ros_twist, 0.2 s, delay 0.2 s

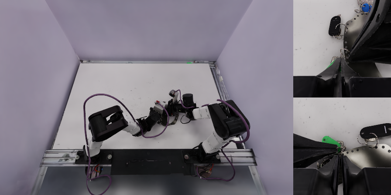R 280 -108 27, 34 81 -47, 66 -56 -49, 2. L 276 -78 24, 79 -49 -37, -52 -86 2, 3. Camera -110 11 854, 52 -1 -86, -1 -100 0

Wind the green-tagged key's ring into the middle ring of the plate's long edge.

right_twist: {linear: {x: 0.000, y: 0.000, z: 0.000}, angular: {x: 0.00, y: 0.00, z: 0.00}}
right_gripper: {position: 0.000}
left_twist: {linear: {x: -0.002, y: 0.000, z: 0.000}, angular: {x: 0.00, y: 0.00, z: 0.00}}
left_gripper: {position: 0.000}
